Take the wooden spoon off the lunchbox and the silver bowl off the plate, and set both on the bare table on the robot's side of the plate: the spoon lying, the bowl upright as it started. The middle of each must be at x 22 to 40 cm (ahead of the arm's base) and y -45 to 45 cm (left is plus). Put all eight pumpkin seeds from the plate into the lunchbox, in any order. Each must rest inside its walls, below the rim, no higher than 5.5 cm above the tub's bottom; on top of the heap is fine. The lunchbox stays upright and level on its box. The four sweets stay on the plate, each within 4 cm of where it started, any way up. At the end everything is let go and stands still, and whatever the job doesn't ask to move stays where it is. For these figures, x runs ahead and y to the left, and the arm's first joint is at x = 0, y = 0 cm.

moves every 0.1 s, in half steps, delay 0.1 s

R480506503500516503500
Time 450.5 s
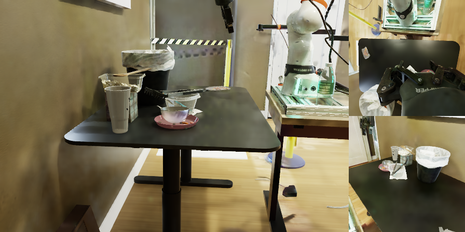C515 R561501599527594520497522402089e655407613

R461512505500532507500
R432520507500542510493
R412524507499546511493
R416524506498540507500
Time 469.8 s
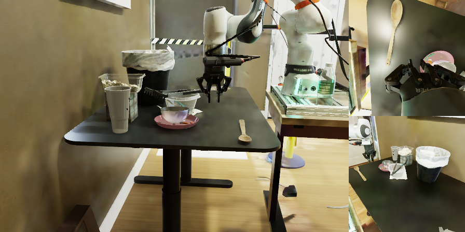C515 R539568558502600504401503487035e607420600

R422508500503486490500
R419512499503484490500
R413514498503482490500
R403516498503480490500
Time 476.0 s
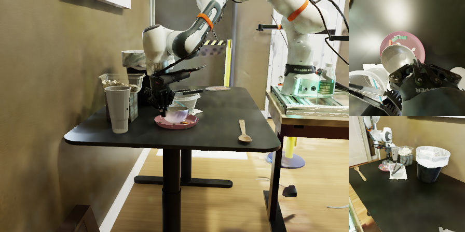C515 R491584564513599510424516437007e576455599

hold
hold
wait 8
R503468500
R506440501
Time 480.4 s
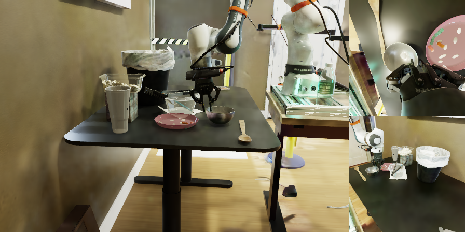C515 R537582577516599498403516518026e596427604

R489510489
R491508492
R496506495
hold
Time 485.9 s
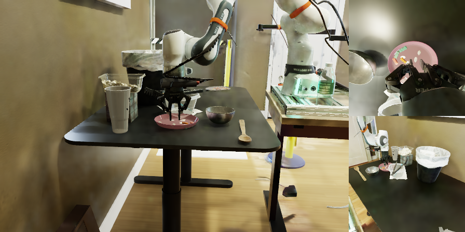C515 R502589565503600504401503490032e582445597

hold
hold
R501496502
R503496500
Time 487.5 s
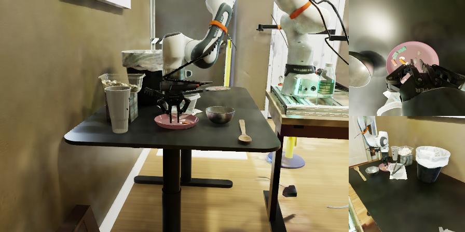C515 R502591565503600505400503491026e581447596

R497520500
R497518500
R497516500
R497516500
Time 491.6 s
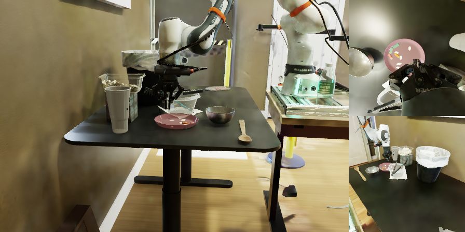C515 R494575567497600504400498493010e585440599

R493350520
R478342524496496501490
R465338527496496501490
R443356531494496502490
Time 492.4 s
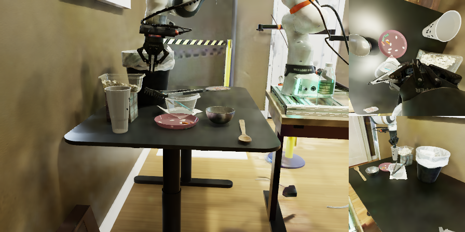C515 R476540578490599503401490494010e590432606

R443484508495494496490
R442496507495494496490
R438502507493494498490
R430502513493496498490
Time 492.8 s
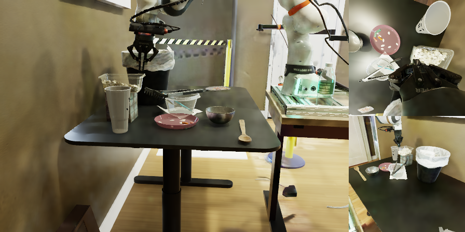C515 R466540583489599502401489493010e584438607

R446498508493496498490
R456508506493496498490
R468514497493494498490
R474516495493494498490
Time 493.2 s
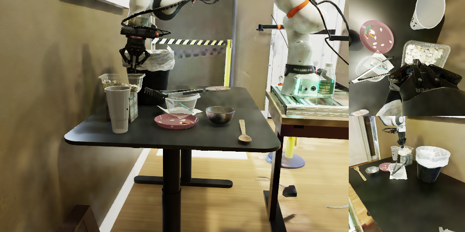C515 R457544587487599502401487494010e579445608

R477514493494494499490
R484504489494494499490
R487498487494494499490
R489496486494494502490
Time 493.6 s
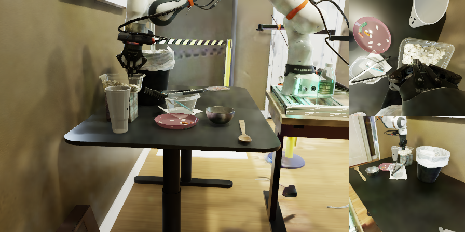C515 R454549588488599501401488494010e576450609

R490494487494496502490
R493496488494496502490
R494494489494496502490
R494494489492496503490
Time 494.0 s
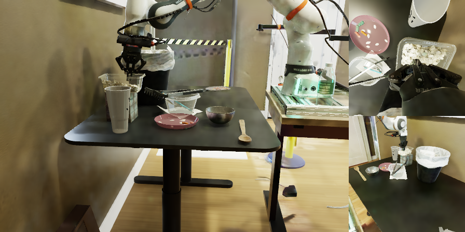C515 R453552589486599501401487494010e575452609

R496494488492496506490
R497488487492494503514
R505486486494494502512
R509482486494494499511
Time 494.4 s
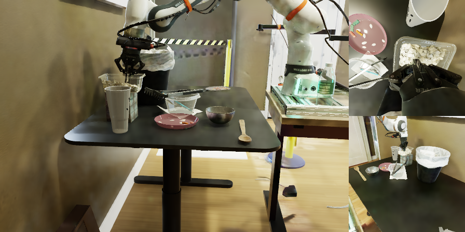C515 R451553589484599500401484494015e574453609

R509480486494494499500
R510478487494496499500
R510478487494496499500
R511480489496496498500
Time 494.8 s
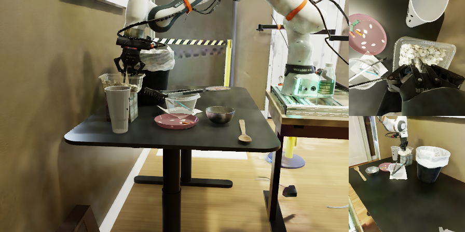C515 R451553588484599499402484493022e574453609

R511482491
R512486496
R513492497
R513498500
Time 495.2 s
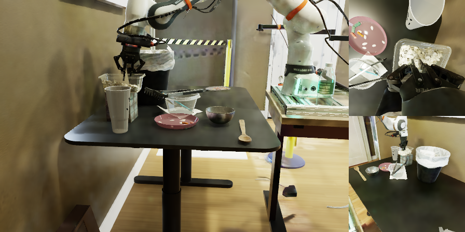C515 R450551587483599497402483492022e575452609

R510502500
R506502501
hold
hold
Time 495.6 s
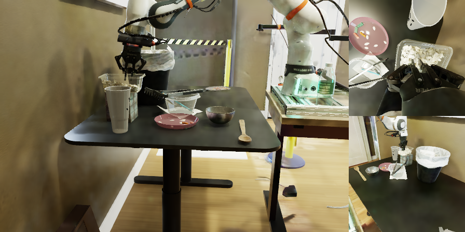C515 R452551587484599497402484492022e575451609

hold
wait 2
R505474496
R513448490502500496500
R542426473502500493500
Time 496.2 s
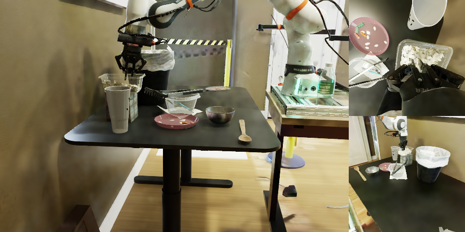C515 R452550587485599497402485492022e576450609

R566410457502502493500
R584432448504502495506
R596462447504504495506
R600488453505506494500
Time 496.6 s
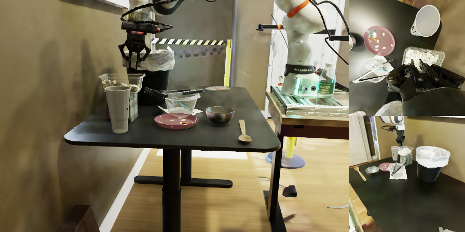C515 R460538580488599498401488490026e581442607

R598508460505506494500
R593518464505506496500
R586522464504504499500
R577534466506504501505
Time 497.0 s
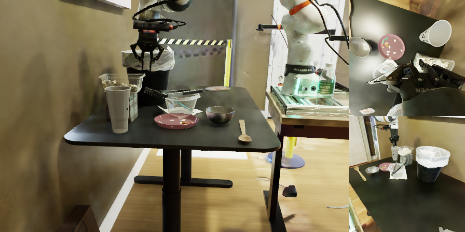C515 R474538572494600499401494491028e588434604

R570546467504504502505
R561554468505504504500
R549566472505504504500
R540574477505504504500
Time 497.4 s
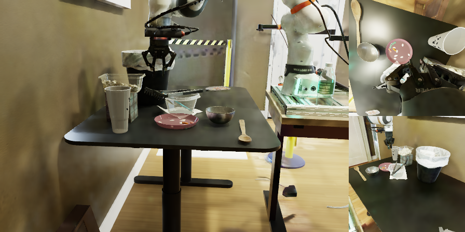C515 R487545566497600500400497491033e592431602

R533578477505504504500
R523586480505504504500
R513592480504502505500
R505600481502502503500
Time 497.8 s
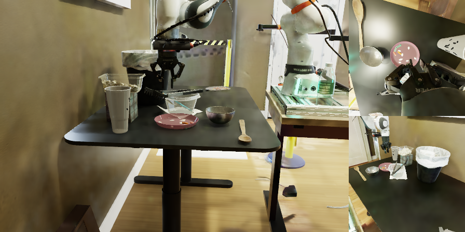C515 R495556563500600502400500491033e592432600

R501604482
R498604481502504503500
R497600480504504505500
R489574483504502505500
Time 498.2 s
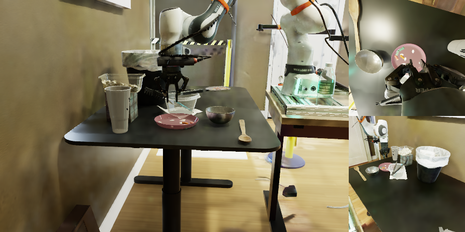C515 R500570561503600503400503492033e588436598

R485564484504502505500
R481556485504502505500
R476552485502502506500
R473550485502502506500
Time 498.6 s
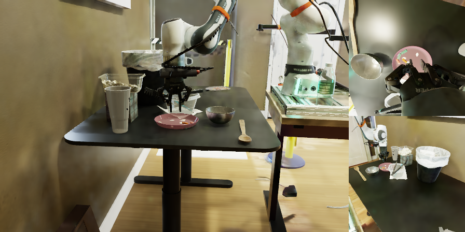C515 R503579560505600504400505492033e585441596

R472542486502502506500
R470538487503502508500
R467534487502502509500
R467534487502502509500
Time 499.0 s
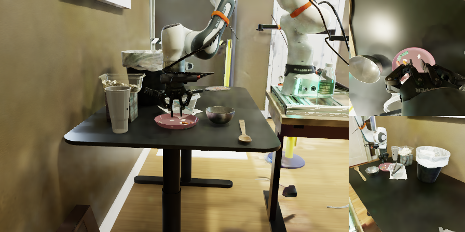C515 R504583560506600504401506492033e584443595

R469534489502502509500
R467532490502502509500
R467530490502502509500
R467530490502502509500
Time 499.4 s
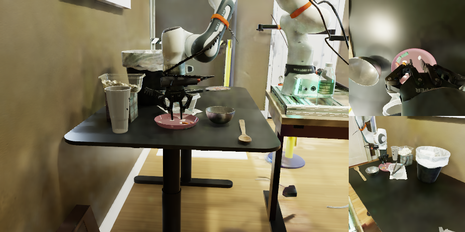C515 R504586559506600504401506492033e583445594

R467524490502502509500
R467520490502502509500
R468518491502502509500
R468516491502502509500
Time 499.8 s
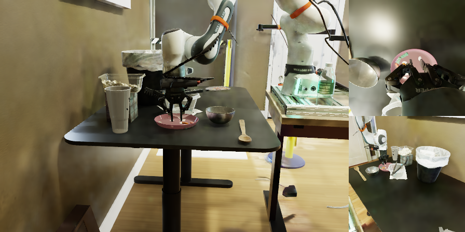C515 R504588559506600504401506492033e582446594

R468516491502502509500
R474514492500500507500
R481512495
R490506497
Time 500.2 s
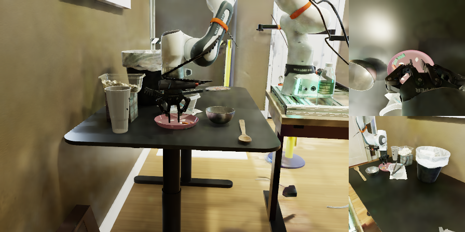C515 R501589558503600504400503493033e581448594

R496502501
hold
R501496502
R502496503
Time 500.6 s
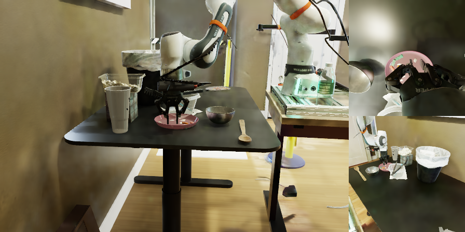C515 R499590558502600504400502493033e581449593

R504496502
R504496502
R504496502
R504496502
R504496502
R504496502
R503506500502500499493
R503516500502500499493
R500522500502500499495
R500528500
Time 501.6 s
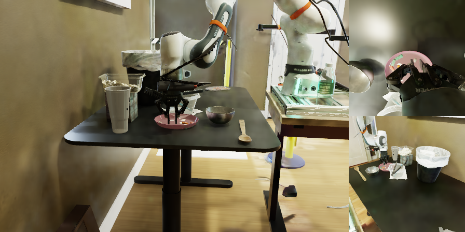C515 R499590558502600505400502492026e581449593

R497530500
R496528498
R495524496
R492518496
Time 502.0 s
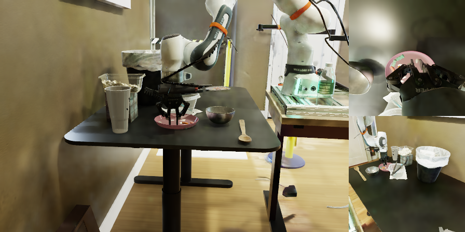C515 R500593559503600505400503492025e580450593

R492514496
R492512496
R492512496
R492512496498502501493
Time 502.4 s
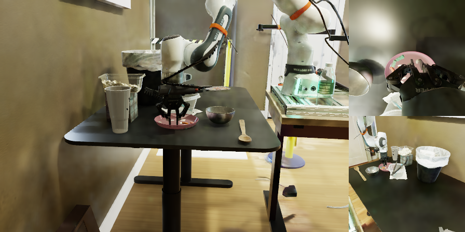C515 R500594558503600505400503492025e580451593

R493510498498502501493
R497508500500500500491
R500508500500500500495
R501508502500500500482
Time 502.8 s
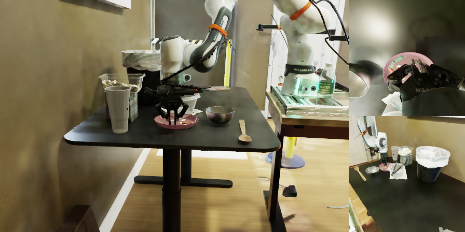C515 R499594558502600505400502493015e579452592

R504508502500500500488
R504508502500500500489
R504508502500500500490
R501504502500500500490
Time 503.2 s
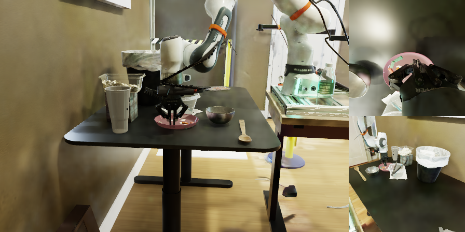C515 R499594558502600505400502493010e580452592

R501500502
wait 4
R501472502
R500442503
R489398509501488502490
R481356515502474503490
R479326521502462503490
R493356523502468499490
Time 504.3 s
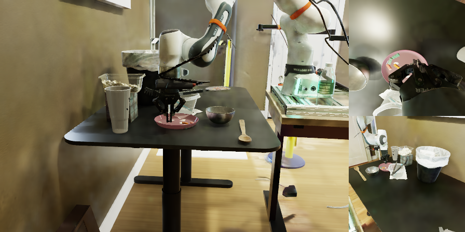C515 R495585558498600505401499487010e581448593

R499356526502464499490
R499358528502460499490
R494348532502452499490
R480342540502450499490
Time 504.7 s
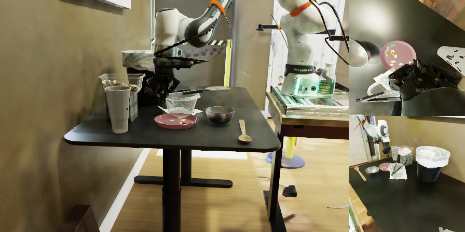C515 R489566560494600506405496470010e586439597

R467340546503448500490
R456366548503454500490
R451394548502458499490
R448420544502460499490
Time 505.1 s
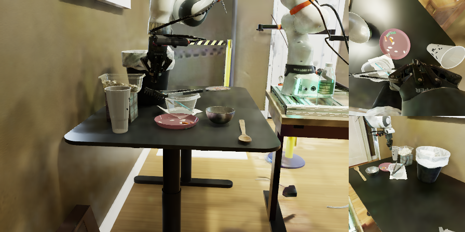C515 R480547566489599505414493450010e589434603

R465446530500470497490
R459462529500472497490
R447472530500470497490
R434476535502466499490
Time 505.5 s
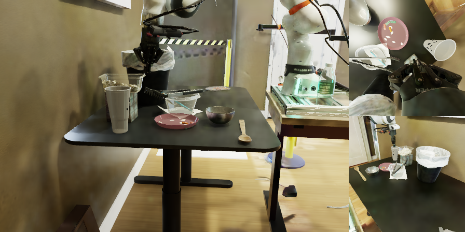C515 R472540573487599504421492439010e588434606

R446478528500472497490
R443488531500472497490
R437494530500470497490
R428498535502466499490
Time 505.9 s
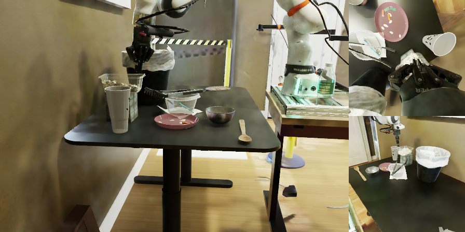C515 R463540578485599504430492429010e583440608

R445496527500474497490
R454508522499472498490
R465516514499472498490
R471518512500470500490
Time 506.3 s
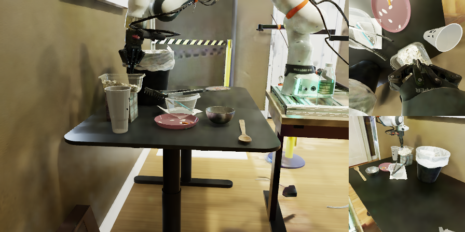C515 R454543583483599503439492421010e577447609

R474514509500474500490
R479502506498480501490
R484498502497478502490
R487496500497476502490
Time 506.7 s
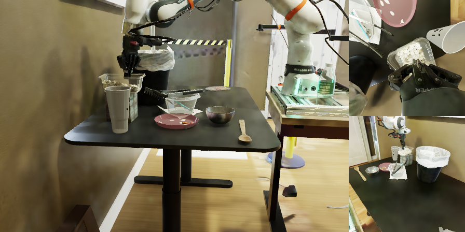C515 R451549585483599502447493416010e574453610

R490496500498474504490
R491496502498474504490
R493494500500476503490
R496494501498468504490
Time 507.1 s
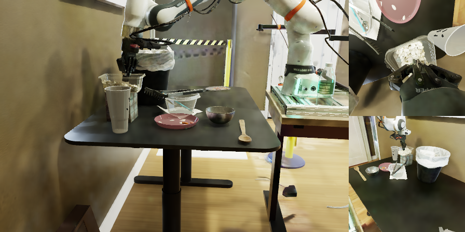C515 R449552585482598500455492411010e573455611

R497492500499460506490
R500486500498466504514
R504484502498478501512
R508480501498486501511
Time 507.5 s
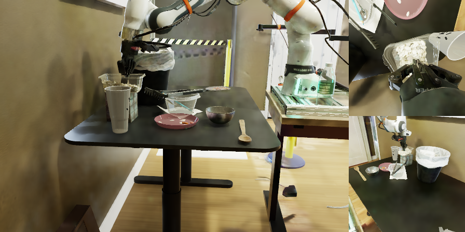C515 R448554585480598498468491406015e573456613

R509478498498490501500
R509478498497492500500
R512478499499492498500
R511480501499494498500
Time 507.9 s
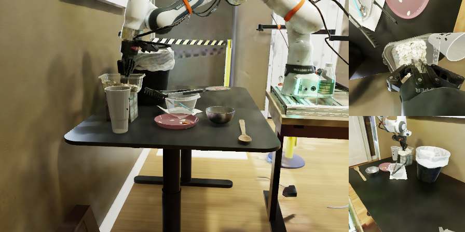C515 R447553585479598497471491405022e572456613

R511482504
R512486503
R512490503
R510496500
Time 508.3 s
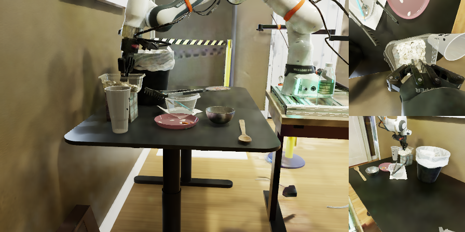C515 R448551585479598496473490404022e573455614

R506500501
R503502500
hold
hold
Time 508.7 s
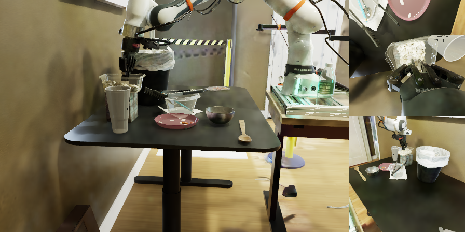C515 R449551585480598496473491404022e574453614

hold
hold
hold
R505472496500504497500
R512446496501508494500
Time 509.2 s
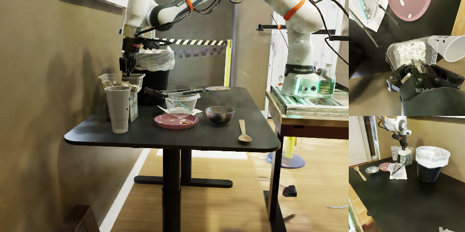C515 R449551585480598496473491404022e574453614

R543418484500510493500
R571400474498514491500
R594424466498514491507
R610456466501512492507
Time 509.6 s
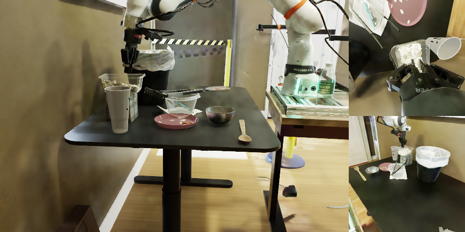C515 R454540584483599497470492405023e577447614

R618486470501512492500
R591502481501510494500
R582520482499510496500
R574534481496510498500
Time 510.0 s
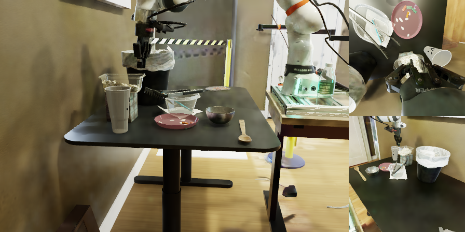C515 R468537580489599499466496406029e585436613

R576548477496512498500
R555536480496510501500
R545546480498510501500
R534556482498510501500
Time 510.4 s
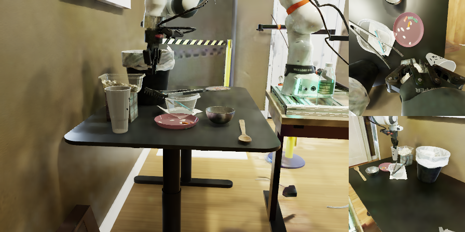C515 R479543578493600500463497407029e588432613

R531572481497510500500
R519558485497508502500
R506568488497510502500
R497578490500510503500
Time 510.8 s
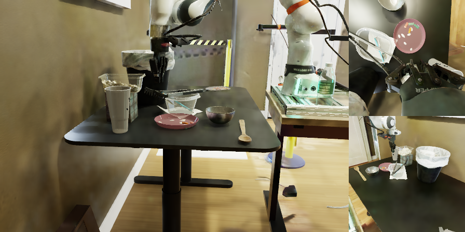C515 R486552577496600500461498408029e588432613

R493592488498512501500
R487576487500508503500
R485582487500508503500
R483586488500510503500
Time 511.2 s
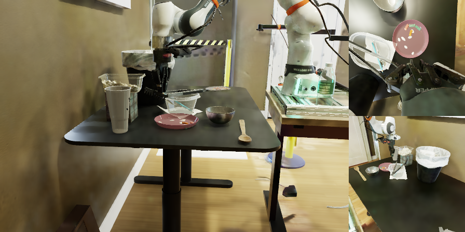C515 R489563576498600500458499409029e585436612

R481592489500510503500
R477576487500508503500
R475574487500508503500
R470566487502508503500
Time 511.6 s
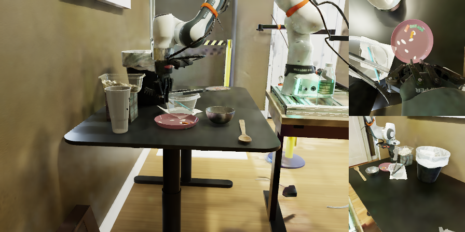C515 R491574576501600499455500411029e581441611

R469560489502508503500
R467556487501508504500
R467544487501506504500
R467540490500506507500
